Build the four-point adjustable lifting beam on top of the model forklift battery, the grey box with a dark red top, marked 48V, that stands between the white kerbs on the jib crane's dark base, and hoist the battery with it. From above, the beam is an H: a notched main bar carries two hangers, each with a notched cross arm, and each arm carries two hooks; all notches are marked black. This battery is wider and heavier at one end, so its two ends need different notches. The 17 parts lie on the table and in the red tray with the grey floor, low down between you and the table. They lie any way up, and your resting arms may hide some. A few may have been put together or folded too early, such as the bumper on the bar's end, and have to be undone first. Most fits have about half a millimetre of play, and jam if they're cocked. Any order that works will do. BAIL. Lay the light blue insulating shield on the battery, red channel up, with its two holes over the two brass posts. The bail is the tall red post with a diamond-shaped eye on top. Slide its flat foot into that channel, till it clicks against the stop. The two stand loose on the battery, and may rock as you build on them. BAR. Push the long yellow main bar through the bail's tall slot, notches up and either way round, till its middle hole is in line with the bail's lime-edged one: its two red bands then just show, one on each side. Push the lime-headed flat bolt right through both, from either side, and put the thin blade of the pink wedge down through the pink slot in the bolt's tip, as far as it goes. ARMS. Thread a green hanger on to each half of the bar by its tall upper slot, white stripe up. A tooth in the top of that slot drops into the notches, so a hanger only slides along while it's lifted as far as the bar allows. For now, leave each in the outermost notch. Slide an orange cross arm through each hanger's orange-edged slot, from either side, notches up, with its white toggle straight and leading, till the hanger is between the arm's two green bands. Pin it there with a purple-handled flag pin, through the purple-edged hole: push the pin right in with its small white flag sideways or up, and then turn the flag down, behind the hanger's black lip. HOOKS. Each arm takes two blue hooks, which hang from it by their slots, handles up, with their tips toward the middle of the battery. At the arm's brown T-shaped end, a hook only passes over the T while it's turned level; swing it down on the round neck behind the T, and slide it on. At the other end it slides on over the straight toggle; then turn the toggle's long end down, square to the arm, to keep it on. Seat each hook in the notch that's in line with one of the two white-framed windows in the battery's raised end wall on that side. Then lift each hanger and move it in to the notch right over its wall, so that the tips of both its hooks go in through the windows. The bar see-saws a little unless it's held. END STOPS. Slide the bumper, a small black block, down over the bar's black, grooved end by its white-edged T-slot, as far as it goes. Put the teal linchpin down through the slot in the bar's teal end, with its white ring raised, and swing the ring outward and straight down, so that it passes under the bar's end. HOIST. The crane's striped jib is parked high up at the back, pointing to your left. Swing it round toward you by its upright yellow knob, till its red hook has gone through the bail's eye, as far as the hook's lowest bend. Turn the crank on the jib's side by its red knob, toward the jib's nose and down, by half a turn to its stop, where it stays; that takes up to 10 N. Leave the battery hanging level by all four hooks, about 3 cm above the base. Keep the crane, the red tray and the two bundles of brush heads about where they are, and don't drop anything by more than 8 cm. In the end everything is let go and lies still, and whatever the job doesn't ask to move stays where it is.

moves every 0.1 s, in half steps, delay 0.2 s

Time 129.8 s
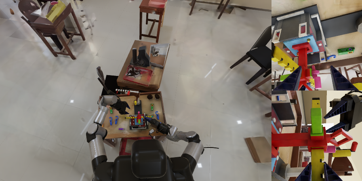C560 R515800345411500546501400501020e601746282 L480795357545589499521491597048e431729296

L457530502520522523500
L462530501520524523500
L460528502520524523500
L461526500520524523500
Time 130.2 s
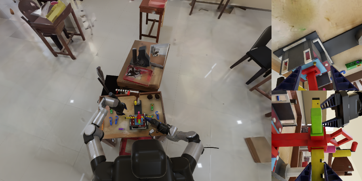C560 R515800345411500546501400501020e601746282 L470802358530595507538482591048e426730293

L461524500522524522500e469516479
L462524499522524522500e470516476
L465522499521522520500
L463520500520524523500
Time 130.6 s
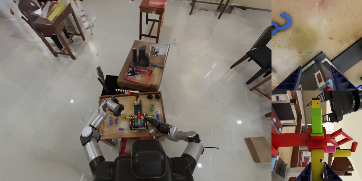C560 R515800345411500546501400501020e601746282 L461808359515597518556476579048e420731290

L461522497520524523500
L463520496520524523500
L463520496520524523500
L464518498519522521500
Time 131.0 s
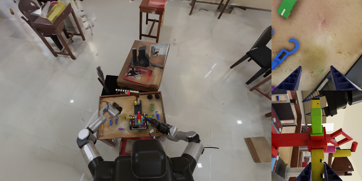C560 R515800345411500546501400501020e601746282 L452812359503595532572476565048e414733285

L463520496519522521500
L464518498519524521500
L465520495519524521500
L464520498520522523500
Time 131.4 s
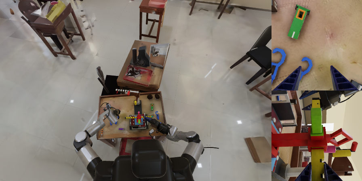C560 R515800345411500546501400501020e601746282 L444816360494588546585481549048e408734280

L465524495519522521500
L481514495510514510500e489516476
L483516494508510509500e492518479
L484512505511510512500
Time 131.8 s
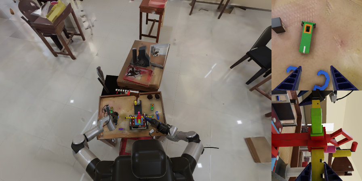C560 R515800345411500546501400501020e601746282 L436820360489580560594489533048e404736275

L485520497509510511500
L488514500507508508500
L488512500505506504500
L490510503505504504500
